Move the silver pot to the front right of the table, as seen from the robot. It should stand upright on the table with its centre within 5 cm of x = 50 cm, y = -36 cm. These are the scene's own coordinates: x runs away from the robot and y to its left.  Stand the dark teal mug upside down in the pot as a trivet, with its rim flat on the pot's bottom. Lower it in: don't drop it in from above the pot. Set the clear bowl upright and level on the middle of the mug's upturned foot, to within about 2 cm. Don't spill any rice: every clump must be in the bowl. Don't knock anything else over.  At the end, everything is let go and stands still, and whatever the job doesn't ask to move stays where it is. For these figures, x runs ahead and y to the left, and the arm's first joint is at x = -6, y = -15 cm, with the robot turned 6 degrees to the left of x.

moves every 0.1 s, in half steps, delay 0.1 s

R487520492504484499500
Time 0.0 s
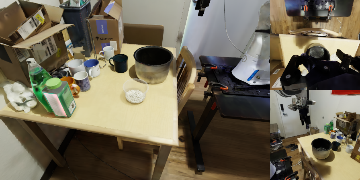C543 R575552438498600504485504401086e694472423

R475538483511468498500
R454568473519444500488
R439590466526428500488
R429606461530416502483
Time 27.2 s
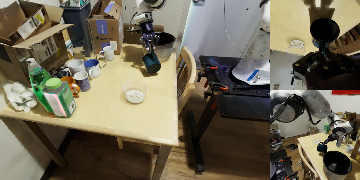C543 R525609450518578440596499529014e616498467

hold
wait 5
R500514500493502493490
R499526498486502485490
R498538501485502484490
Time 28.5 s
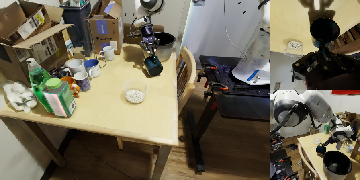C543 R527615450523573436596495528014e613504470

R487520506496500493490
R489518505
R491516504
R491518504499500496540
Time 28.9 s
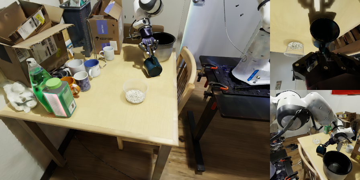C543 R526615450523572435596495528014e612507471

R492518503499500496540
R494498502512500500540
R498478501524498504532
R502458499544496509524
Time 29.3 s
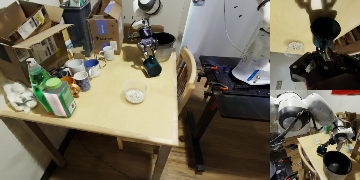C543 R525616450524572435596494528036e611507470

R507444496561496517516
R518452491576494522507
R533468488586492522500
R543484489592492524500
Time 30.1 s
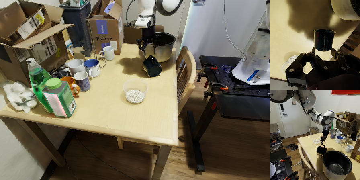C543 R523609446509600505595490528056e620484444

R536494496585492531500
R532492491581492533500
R527492487578490532500
R527496487579490530500
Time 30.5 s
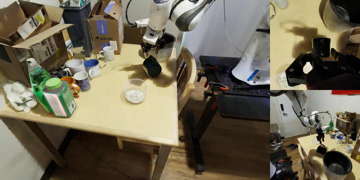C543 R525609446494588548596491528056e621481432

R527500487578492528500
R522510486578492528500
R517526482577490526500
R512536485570490523500
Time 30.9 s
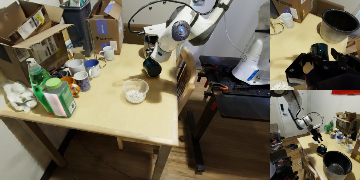C543 R528606444483559579596492527056e617484422

R507542486563490519500
R500538488549492516500
R496534493539492513500
R493526497522494507500
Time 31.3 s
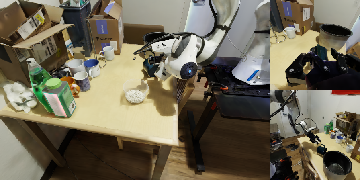C543 R530610442476531592596493527056e608492414

R494520499512496504500
R496514501
R498510501
R500510500
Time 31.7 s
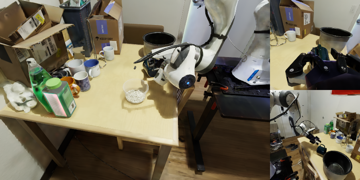C543 R529611442476525594596493526056e605496411

R503512501499494498500
R504514499499494498500
R507512500
R507510500
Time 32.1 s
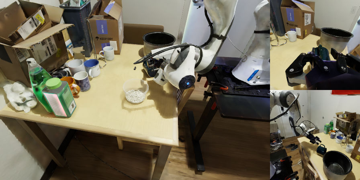C543 R528612442475524594596493528056e605497411

R504506499
R502504499
hold
hold
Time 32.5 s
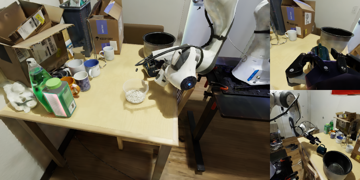C543 R529613442474525593595492529056e605497411

hold
R501496502
R501494502
R501494502
R501496502
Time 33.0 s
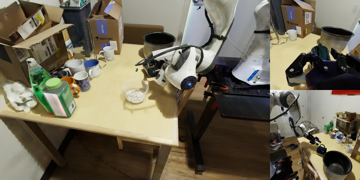C543 R529613442474525593595493529056e605497411

hold
hold
hold
hold
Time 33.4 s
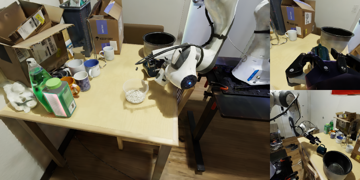C543 R529612442474525593595493529056e605496412

hold
R492512517501500494500
R485524536502500489500
R481536551503500483489
R478544557505500482489
R480548549506500487483
R480546535505500490491
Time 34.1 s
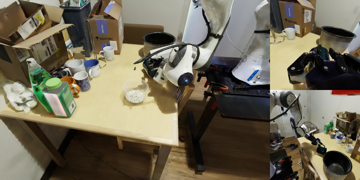C543 R528616450475526593595487529044e603497414

R482536516503500493492
R483524507
R482516502
R482510502
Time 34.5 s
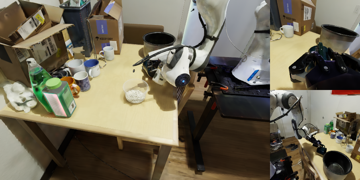C543 R528619452476527593595486529036e601500415

R482510502503500498464
R485510503505500497464
R488510503503500498467
R491510501503500498476
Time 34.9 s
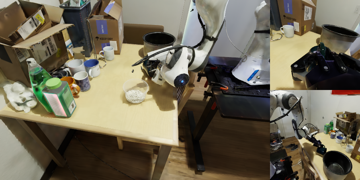C543 R526619452475527593595485529015e601500415

R498508501503502498485
R502508499502502499486
R503478498492504498486
R504446499482504498486
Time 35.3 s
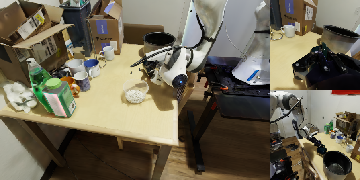C543 R525619452475526593594484529014e601500416

R506398498468508495490
R509350499455510493490
R517302501450510492490
R526274500447508492490
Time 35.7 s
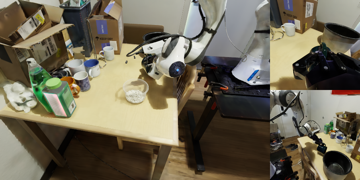C543 R521610452481543588595485528014e610491419

R539270505444506491490
R546278508442506492490
R557320539437504491490
R562360569434504491490
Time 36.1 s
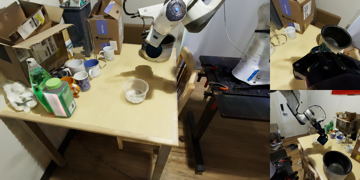C543 R522580453487568572596489527014e630476425

R568422611434504491490
R570470640434504491490
R571506652437502491490
R565524651437502491490
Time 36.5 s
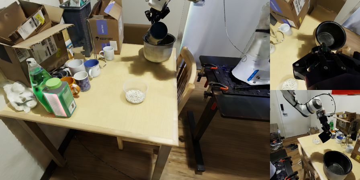C543 R530572474494589546596492527014e643470431

R559528645438500493490
R549526640436500494490
R532520630440500496490
R522518622445500496490
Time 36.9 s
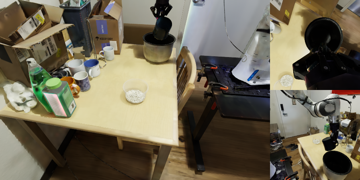C543 R540578499499599517596496527014e641472438

R514512594453498495490
R504506569459498496490
R494498530472496497490
R487488502480498499490
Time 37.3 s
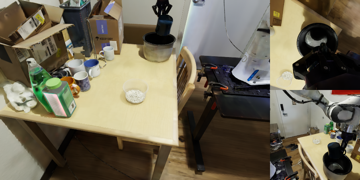C543 R545582515502600500596498527014e635476446

R484480482486498500490
R487476473488498500490
R492474469489498502490
R495474470489500502490
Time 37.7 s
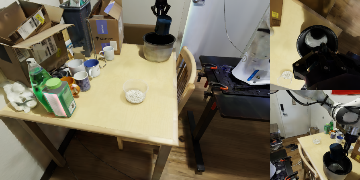C543 R543583517503600496596498528014e631478449

R497478473491500501490
R501482483
R505488490
R507494496
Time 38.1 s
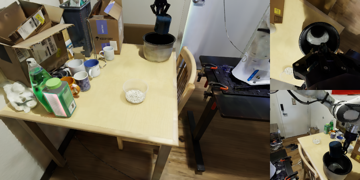C543 R542580514503600493596500529014e632478449

R506498498
R504502499
R504504499
R504504499
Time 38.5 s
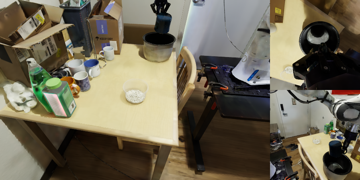C543 R542580514503600492596500529014e632478449

R504504499
R503502501
hold
hold
hold
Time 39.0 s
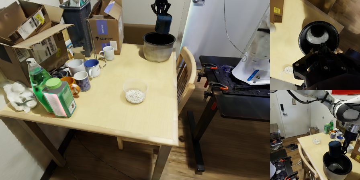C543 R543580514503600492596500528014e632478449

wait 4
R498534501
R498564501
R497610502
R495644503
R493666507
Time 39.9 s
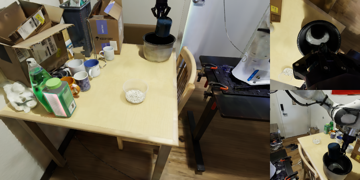C543 R544590513502600493596500528014e630479450

R491676508
R489670509
R488662510
R486636512
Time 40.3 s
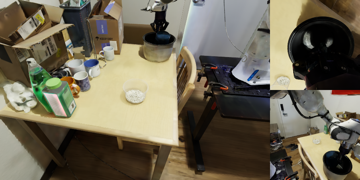C543 R544614513503600493596499528014e623486455

R485616514
R483588521e466552544
R478568529e474550544
R475554538
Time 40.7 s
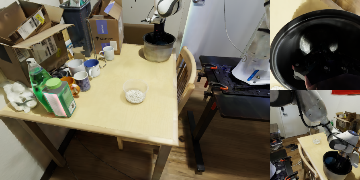C543 R544629513502600492596500528014e617492460

R477546546
R480536539
R485532529503496498490
R489530519503496498490
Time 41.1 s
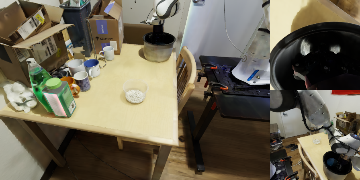C543 R542631517500600491596502527014e616495463

R491528515504496495490
R493528514504496495490
R493528514504496495490
R494528513502498496514
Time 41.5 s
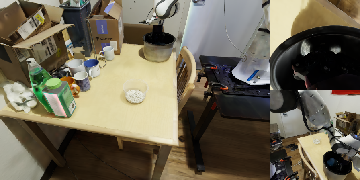C543 R541632518501600492596502528014e615497464

R497524509502498496512
R501516504501500497512
R503506501502502499505
R502496499
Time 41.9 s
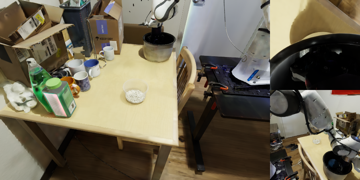C543 R541636519502600492596500530026e614499465

R503490498
R503490498e511492502
R504490495
R504490495
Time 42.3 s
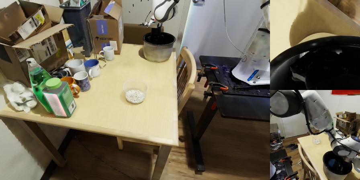C543 R540636520503600493596499529026e614500465

R506492494
R506494494
R507496493
R506500494
